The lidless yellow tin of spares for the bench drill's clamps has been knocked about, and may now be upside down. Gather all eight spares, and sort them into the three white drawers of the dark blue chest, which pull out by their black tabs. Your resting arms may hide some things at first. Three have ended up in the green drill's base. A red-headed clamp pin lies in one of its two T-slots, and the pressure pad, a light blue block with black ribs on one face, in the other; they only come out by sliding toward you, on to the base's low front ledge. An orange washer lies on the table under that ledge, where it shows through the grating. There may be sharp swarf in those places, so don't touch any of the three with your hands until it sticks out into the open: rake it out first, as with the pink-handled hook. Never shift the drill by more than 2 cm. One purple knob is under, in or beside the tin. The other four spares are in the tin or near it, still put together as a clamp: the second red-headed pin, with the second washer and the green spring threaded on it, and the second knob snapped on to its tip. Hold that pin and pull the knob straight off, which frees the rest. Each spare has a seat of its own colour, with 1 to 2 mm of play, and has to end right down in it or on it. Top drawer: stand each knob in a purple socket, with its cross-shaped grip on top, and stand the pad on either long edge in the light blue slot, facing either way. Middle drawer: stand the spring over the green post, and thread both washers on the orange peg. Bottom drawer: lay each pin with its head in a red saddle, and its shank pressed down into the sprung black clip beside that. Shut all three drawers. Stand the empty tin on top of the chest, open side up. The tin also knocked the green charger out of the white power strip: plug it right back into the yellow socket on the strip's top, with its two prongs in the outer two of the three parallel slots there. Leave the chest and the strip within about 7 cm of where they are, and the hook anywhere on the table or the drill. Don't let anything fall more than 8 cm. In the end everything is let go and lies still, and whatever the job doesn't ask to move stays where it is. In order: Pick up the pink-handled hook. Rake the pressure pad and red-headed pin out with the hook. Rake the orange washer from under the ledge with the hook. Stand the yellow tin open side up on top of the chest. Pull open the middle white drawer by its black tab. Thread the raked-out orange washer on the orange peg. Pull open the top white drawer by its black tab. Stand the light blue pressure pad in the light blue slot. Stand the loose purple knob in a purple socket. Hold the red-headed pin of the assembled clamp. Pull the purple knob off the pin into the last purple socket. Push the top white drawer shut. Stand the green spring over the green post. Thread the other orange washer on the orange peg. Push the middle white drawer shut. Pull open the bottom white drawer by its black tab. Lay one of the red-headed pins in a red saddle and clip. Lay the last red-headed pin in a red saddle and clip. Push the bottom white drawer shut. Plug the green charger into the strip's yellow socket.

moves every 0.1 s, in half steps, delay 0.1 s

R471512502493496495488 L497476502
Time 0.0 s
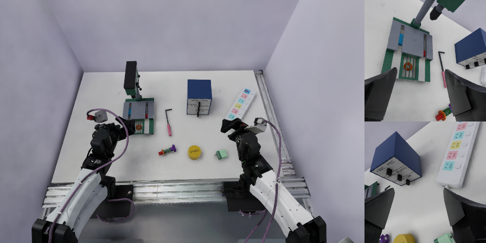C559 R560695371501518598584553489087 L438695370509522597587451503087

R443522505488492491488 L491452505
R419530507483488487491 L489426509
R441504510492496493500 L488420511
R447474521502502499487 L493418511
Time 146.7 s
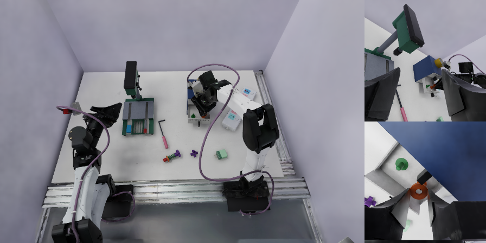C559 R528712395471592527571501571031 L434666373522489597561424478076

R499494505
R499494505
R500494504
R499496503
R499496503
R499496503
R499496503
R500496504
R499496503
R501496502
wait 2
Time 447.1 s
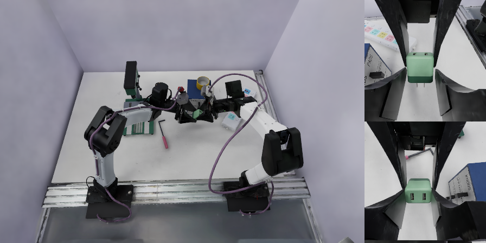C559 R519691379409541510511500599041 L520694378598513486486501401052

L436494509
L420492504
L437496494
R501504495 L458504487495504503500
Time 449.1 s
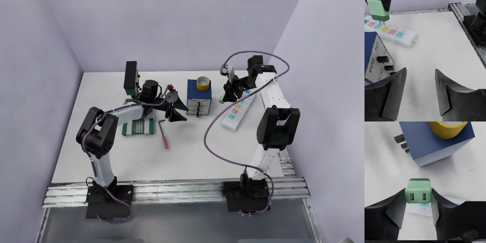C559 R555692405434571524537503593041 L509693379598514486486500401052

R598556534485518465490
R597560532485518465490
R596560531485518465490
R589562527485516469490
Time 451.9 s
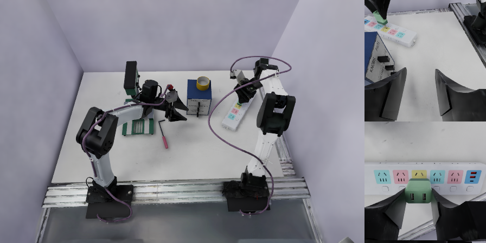C559 R581714417461589524553500585041 L509693379598514486486500401052

R496496498
R496496498
R496498498
R497496499
R497496499
R497496499
R498496501
R498496501
R498500501
R498504501
R500506500
R501508502
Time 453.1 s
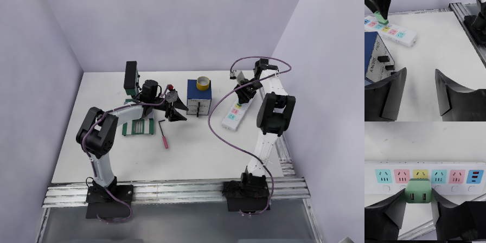C559 R581714416461589522553502585041 L509693379598514486486500401052

R503508505
R502508508
R503506510
R503502510
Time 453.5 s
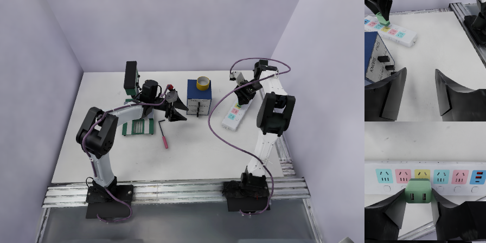C559 R580716415461589522552503585041 L509693379598514486486501401052

R503500510
R503500510
R503500510
R502500508
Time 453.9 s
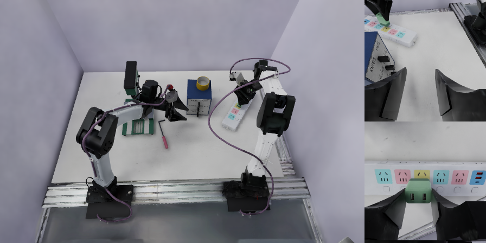C559 R581716416461589523552501585041 L509693379598514486486501401052

R500500504
hold
hold
hold
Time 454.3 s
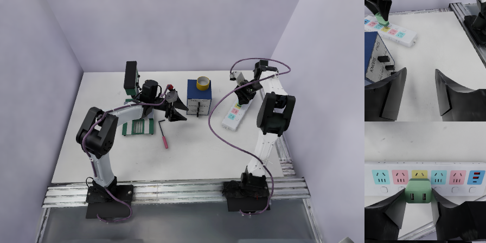C559 R581716417461589524553500585041 L509693379598514486486501401052

hold
R499502498
R499506498
R499508498
R500508500
R501508502
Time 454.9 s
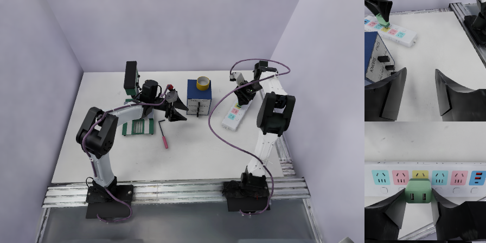C559 R581717416461589523553501585041 L509693379598514486486501401052

R499508503
R501508502
R498506501
hold
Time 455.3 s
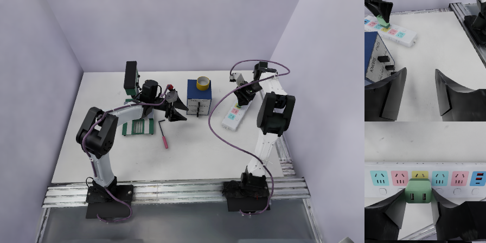C559 R581718416461589524553501585041 L509693379598514486486501401052

hold
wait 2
R499506498
R500514496497500499490
R501518495
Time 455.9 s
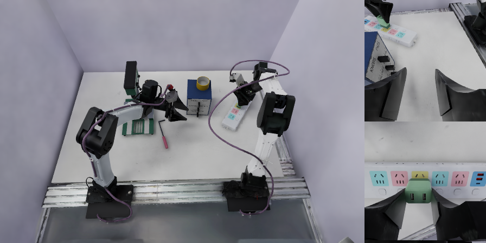C559 R581719416461589524553501585041 L509693379598514486486501401052

R502518492495500499490
R502516492495500499490
R503520489492500498490
R504526486490500499490
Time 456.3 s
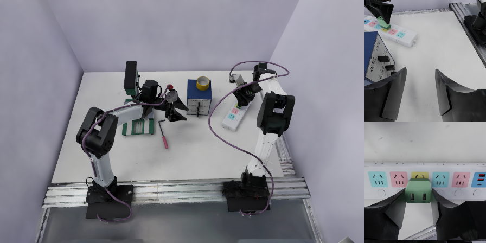C559 R581720416461589524552501585041 L509693379598514486486501401052

R504528486489500497490
R504528486489502497490
R504526486490502499490
R504526486490502499490
R504526486489502497490
R503526485489502497490
R503526485490502499490
R504524486490500499490
R502522487490500499490
R501514490494500497490
R501514490494500497490
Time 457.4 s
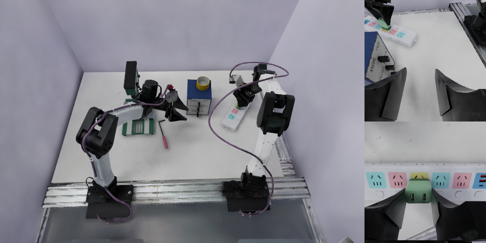C559 R581721416460589523552501585041 L509693379598514486486501401052

R501514490494500497490
R501514490494500497490
R501514490494500497490
R501514490494500497490
R501514490494500497490
R501514490494500497490
R501514490494500497490
R501514490494500497490
R502518487492500498490
R503524485489500497490
R503530482489500497490
R503532482489500497490
R503532482489500497490
R503532482489500497490
R503532482489500497490
R503532482489500497490
R503532482489500497490
R503532482489500497490
R503532482489500497490
R503532482487500498490
R503532482487500498490
R503532482489500497490
R503532482489500497490
R503532482489500497490
R503532482489500497490
R502516492495500499490
R501500502502500499490
R501500502502500499521
R500500500499500498521
R499502498499500498520
R500492504
R500478509508500498500
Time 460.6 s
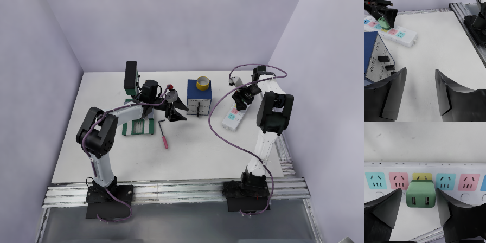C559 R581725414460590519553505585061 L509693379598514486486501401052

R500472512508498498500
R500472512508498498500
R505452509509498500500
R508432507509500500500
R511412496509500500500
R515396489511500499500
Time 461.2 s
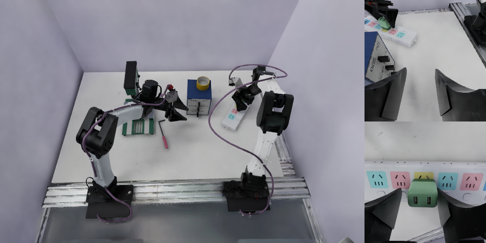C559 R581723413460590518553506585061 L509693379598514486486501401052

R515392471511500499500
R513396458511500499500
R508422466509498500500
R504452475
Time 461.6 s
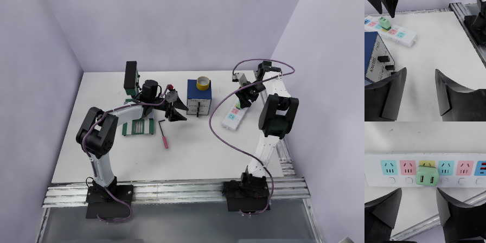C559 R583709410461589523553501585061 L509693379598514486486501401052

R502482483
R502500487
R501500490
R503498494
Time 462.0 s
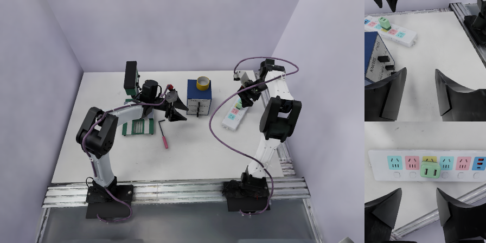C559 R583707408461589523552501585061 L509693379598514486486501401052

R501496495
R501494497
R497494499
R496494500
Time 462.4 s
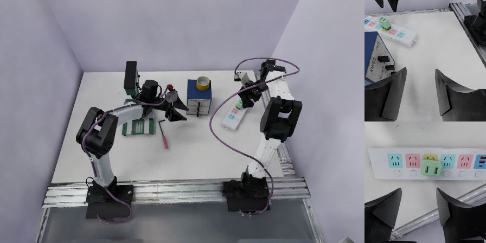C559 R584708407461590522552502585061 L509693379598514486486501401052

R496494500
R497494502
R497494502
R497494502
R497496502
hold
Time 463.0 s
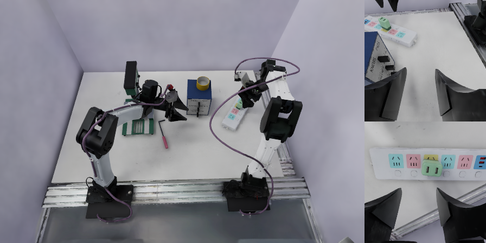C559 R583707407461589522552502585061 L509693379598514486486501401052

hold
hold
hold
hold
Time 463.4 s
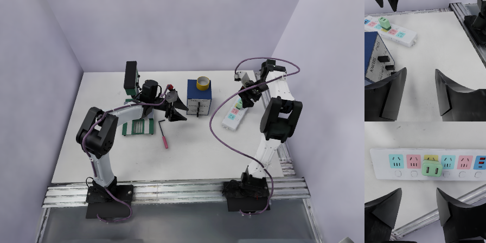C559 R583707407461589522552502585061 L509693379598514486486501401052

hold
hold
hold
hold
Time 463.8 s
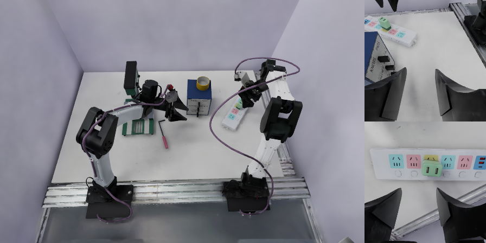C559 R583707407461589522552502585061 L509693379598514486486501401052

hold
hold
hold
hold
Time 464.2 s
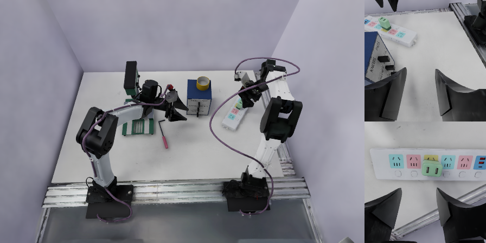C559 R583707407461589522552502585061 L509693379598514486486501401052

done
